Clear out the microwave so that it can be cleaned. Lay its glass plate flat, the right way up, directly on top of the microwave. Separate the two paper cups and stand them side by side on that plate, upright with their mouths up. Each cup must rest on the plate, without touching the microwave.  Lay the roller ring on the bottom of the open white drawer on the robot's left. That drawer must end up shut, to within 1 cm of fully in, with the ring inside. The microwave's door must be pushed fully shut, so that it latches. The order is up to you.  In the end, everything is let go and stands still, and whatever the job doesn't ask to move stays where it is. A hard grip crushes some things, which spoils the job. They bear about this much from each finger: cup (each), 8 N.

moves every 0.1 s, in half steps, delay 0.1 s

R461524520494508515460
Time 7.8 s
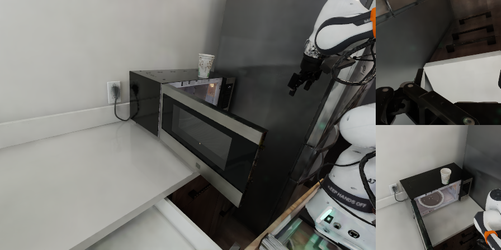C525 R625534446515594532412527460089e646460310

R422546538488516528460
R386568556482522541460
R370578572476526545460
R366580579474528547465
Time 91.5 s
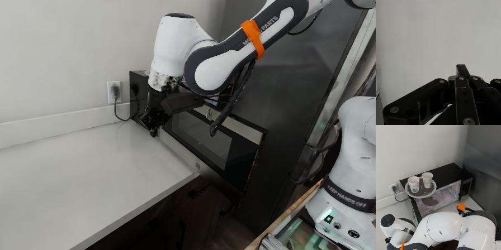C525 R480566386484598516432501427000e596452359

R647414552486496490500
R648442535486496490500
R647466518486498492500
R642494498486500492500
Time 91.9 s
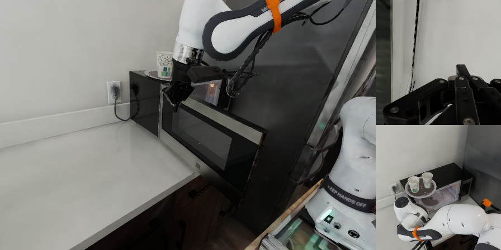C525 R495551404487598515431502427000e611448361

R637512488485500494500
R636520486487502494500
R636522490487502494500
R500500500500500500500
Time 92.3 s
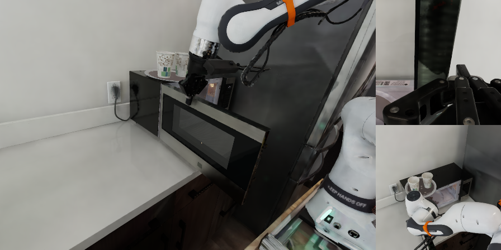C525 R505546413487598515428501430000e621446361

R500500500500500500500
R483500487
R491512474
R501522469497498495500
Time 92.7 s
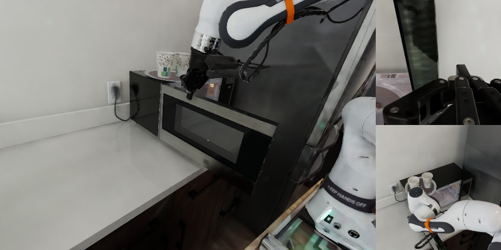C525 R505543417485597517428501431000e621446362

R504526466495498494500
R506526464495498494500
R507524462495498496500
R508522465495498496500
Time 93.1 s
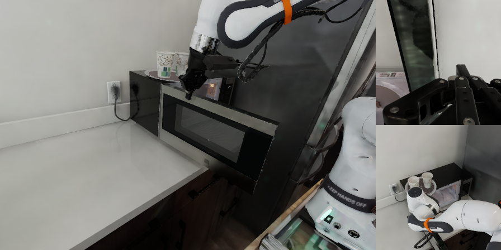C525 R504544417486597517428502431000e620446362

R508516471
R508508479
R507502490
R506498493
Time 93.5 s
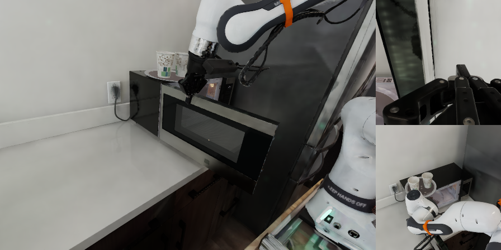C525 R505547414487598516429502430000e620446362

R506496495
R504494495
R504494495
R504496495
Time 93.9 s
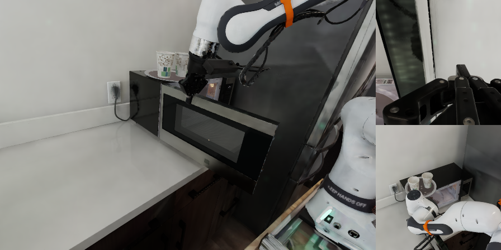C525 R505546413487598516428502430000e620446362

R503498497
hold
hold
hold
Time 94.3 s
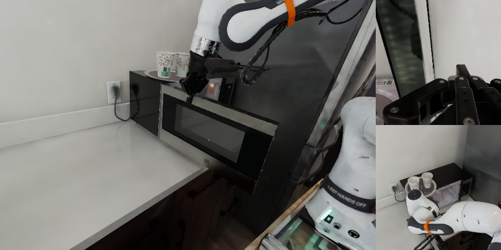C525 R506546413487598515428501431000e621446362

hold
R518514480497498497500
R539526459493496494500
R556536444490494491500
R565538434490494491500
R570530452492494493500
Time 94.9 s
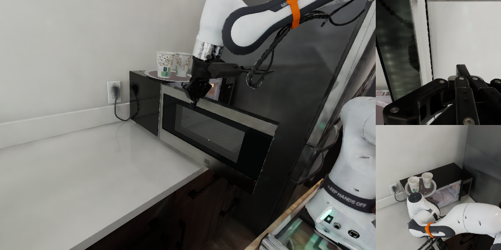C525 R511550408490599512429501430000e623446361

R571522471493496496500
R568510497494500498500
R564502517
R566496536498502501500
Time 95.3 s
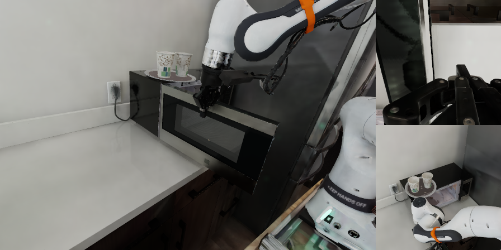C525 R520554403493599508429501429000e630446361

R576498547500504500500
R586500563501506498500
R595500574501506498500
R605500589503508497500
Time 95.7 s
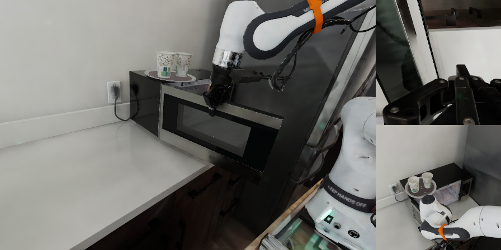C525 R529554408493600505426498433000e637446361

R611500599507510498500
R618500610510512501500
R621498615513514504500
R619496627517516505500
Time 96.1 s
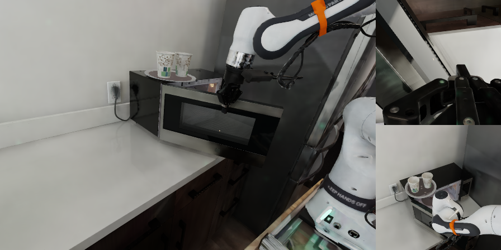C525 R546554423494600505420498440000e645447360

R616494638519518508500
R604494651520520510500
R596496664522520511500
R582496676524518509500
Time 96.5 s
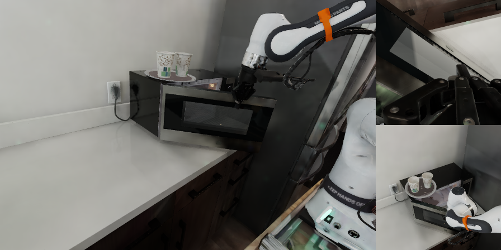C525 R561554439491599511414498449000e651449358

R571496685526518505500
R552496699534518506500
R538496711541518504500
R522500717547516503500
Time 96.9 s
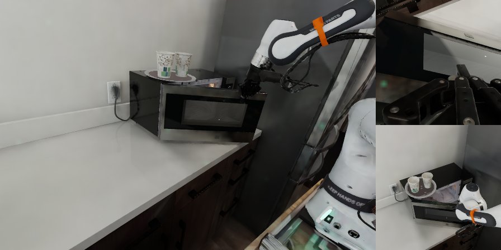C525 R571554462484596521409494460000e649448361

R512500720551516503500
R498500720551516503500
R482500718549514502500
R471498706544510498500
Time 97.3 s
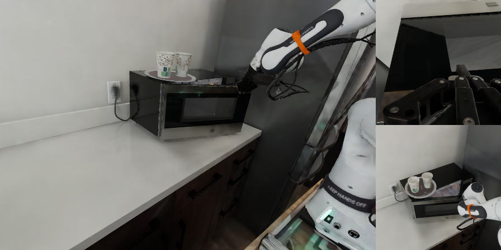C525 R573554489480589542405493469000e634447369

R474498661536504492500
R470500658533500489500
R467504640526498491500
R465502634521496492500
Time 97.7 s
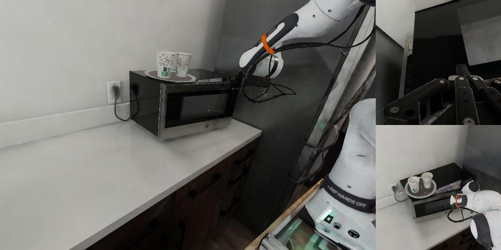C525 R568553511481580556404496473000e612451379

R462502614515496492500
R457502596512496493500
R468504568508496494500
R478506548506496495500
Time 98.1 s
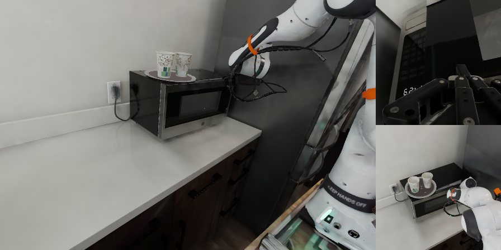C525 R564553522481578560404498472000e604456386

R488508532504496495500
R495506524
R496506520
R497506518
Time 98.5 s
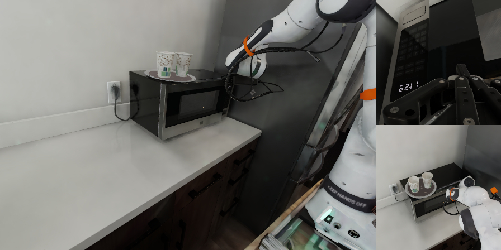C525 R563553525482577561404499472000e602458388

R495506515
R497506512
R496504507
R495500503
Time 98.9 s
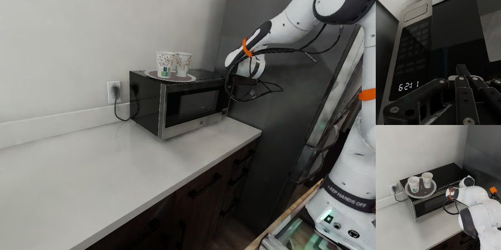C525 R563554526482577561404501471000e601458389

R493496502
R493496502
R493496502
R493496502
R493496502
R493496502
R493496502
R493496502
R482496511
R472496523
R472496523
R473496521
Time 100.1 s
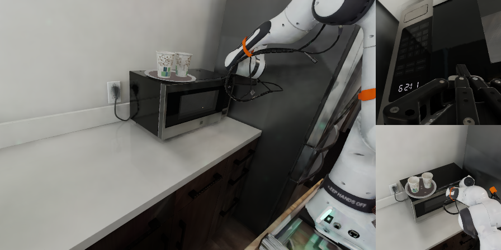C525 R562554527482578560404501470000e601459390

R476496518
R478496517
R479496515
R493502508
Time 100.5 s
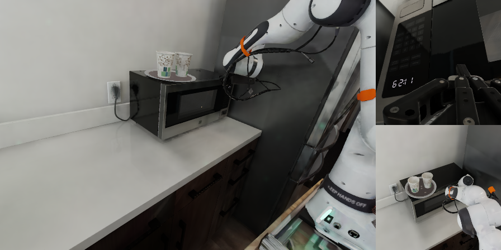C525 R560553529482578560405501470000e600460390

R496502505
R496502505
R496502505
R496502505
R496502505
R496502505
R496502505
R496502505
R496502505
R496502505
R518492482501504502540
R537484459501504502540
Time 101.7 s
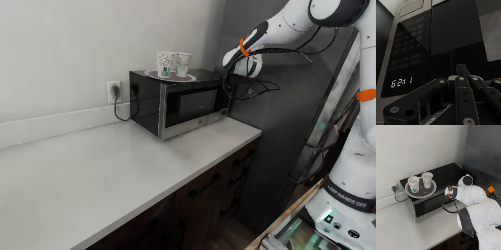C525 R560553529482578560405501470001e600460390

R557474433501504502540
R568466410501502502540
R583464389499500502540
R590468377497500503540
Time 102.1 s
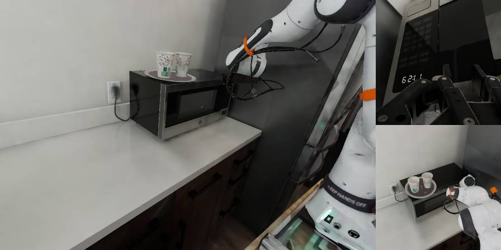C525 R565550526483576562404503471037e603457387

R570482391494500505540
R545498411493500508534
R520510431493500508524
R511514449496500507515
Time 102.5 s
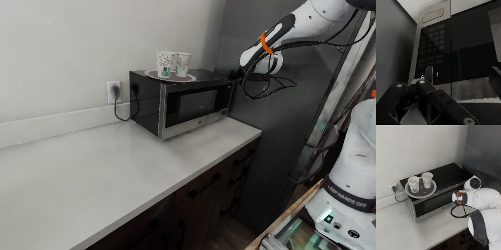C525 R574545518484576562404504471075e612451379

R510516459496500505505
R513514464
R513512469
R510510474
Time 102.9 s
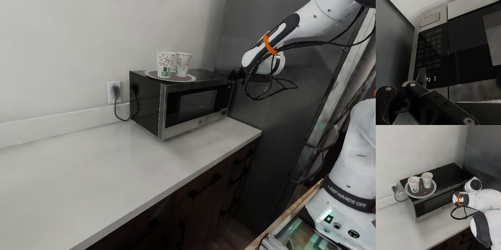C525 R574546515483577562404502471085e614450378

R505506483
R503504490
hold
R501502504
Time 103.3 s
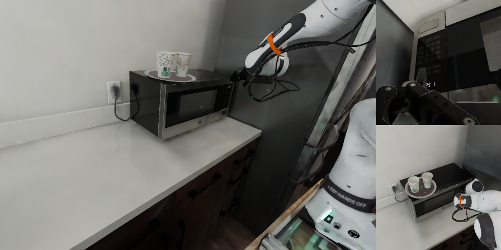C525 R575546511481577561404500470085e617449376

R500500506
R500500506
R500500506
R500500506
R500500506
R500500506
R500500506
R500500506
R500502506
R500502506
R501502504
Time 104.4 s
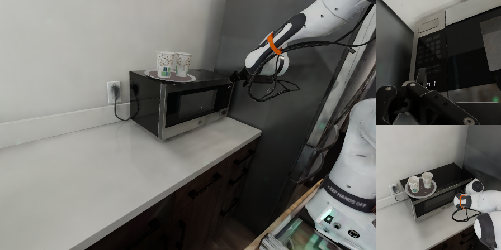C525 R575546511481577561404500470085e617449376

hold
hold
hold
hold
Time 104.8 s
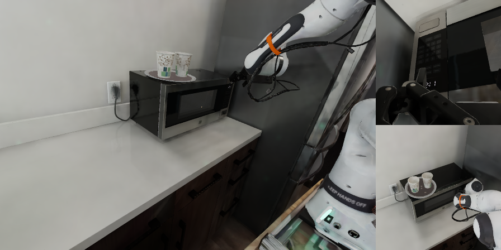C525 R575547512482577561405501470085e617449377

hold
hold
hold
hold
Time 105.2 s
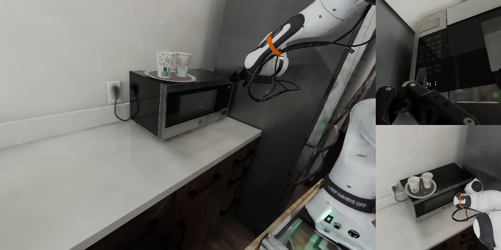C525 R575547512482577561404501470085e617449377

done
